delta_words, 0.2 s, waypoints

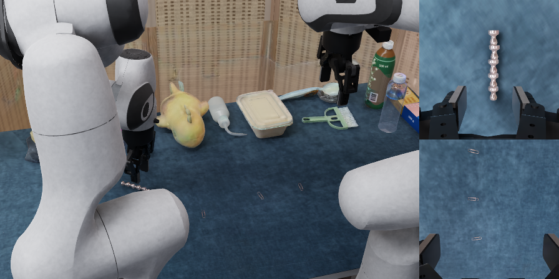R 262 604 970, 1 100 5, 23 4 -97, 85. L -172 863 1007, -5 100 2, 37 0 93, 40. Camera 930, 0 60 80, 100 0 0

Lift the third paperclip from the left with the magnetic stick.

L left 1 down 12 away 3 close 13
